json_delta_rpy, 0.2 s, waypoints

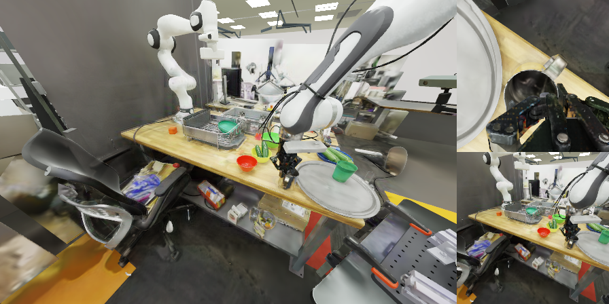R 480 104 73, -15 6 -99, 37 93 0, 5. Camera 200 522 468, 75 -39 -54, -45 -89 2

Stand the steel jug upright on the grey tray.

{"arm": {"position": {"x": -7.6, "y": -6.3, "z": 35.5}, "rotation": {"roll": -0.2, "pitch": 0.7, "yaw": 0.1}, "grip": 0.00}}
